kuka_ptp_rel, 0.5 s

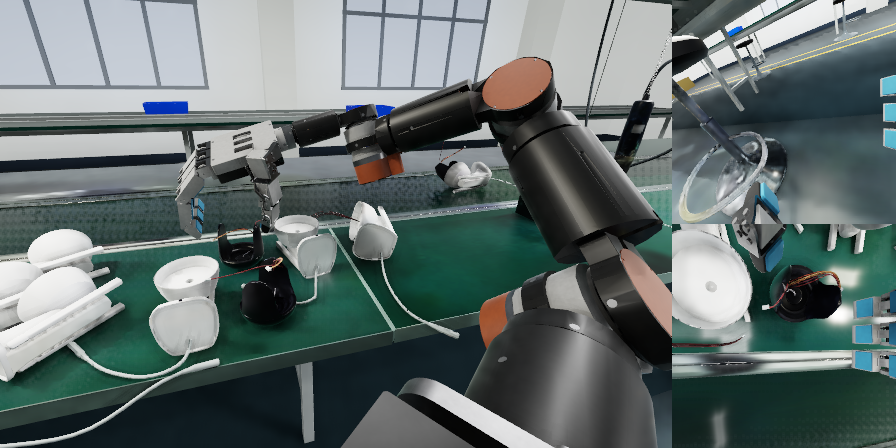R joints 42 55 112 75 50 40 -125, 581 -361 88, 7 -27 -96, -94 -35 2, 103, tips -101 -45 146, -139 -168 143, -110 -184 140, -82 -202 138. L joints -79 -76 -125 85 -69 -107 -2, 458 447 -450, 87 31 -38, 31 -95 -7, 144, tips -105 36 147, -156 204 128, -127 221 126, -95 235 127. Torso joints 210. Base. Head -51 25. Camera 100 -37 335, 57 -71 -41, -78 -63 1

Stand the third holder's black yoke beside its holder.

R: PTP_REL {A1 1.74, A2 1.70, A3 -1.19, A4 -4.23, A5 -2.47, A6 2.87, A7 5.72}
R: GRIP(118.4)
R: SET_thumb({thumb_x -0.4, thumb_y 3.3, thumb_z 1.1})
R: SET_index({index_x -7.4, index_y -10.0, index_z -3.1})
R: SET_middle({middle_x -7.1, middle_y -10.3, middle_z -2.8})
R: SET_ring({ring_x -6.8, ring_y -10.6, ring_z -2.7})
L: GRIP(143.7)
